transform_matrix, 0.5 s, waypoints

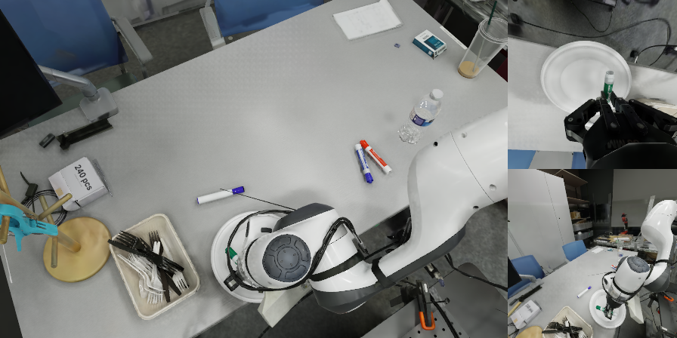R 462 188 58, 27 8 -96, -19 98 3, 18. Camera 277 276 934, 40 -24 -89, -53 -85 0
matrix: -0.945 -0.190 0.265 0.462 -0.175 0.982 0.077 0.188 -0.275 0.027 -0.961 0.058; gripper: 0.018

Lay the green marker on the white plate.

matrix: -0.943 -0.135 0.304 0.468 -0.128 0.991 0.043 0.187 -0.307 0.002 -0.952 0.056; gripper: 0.000
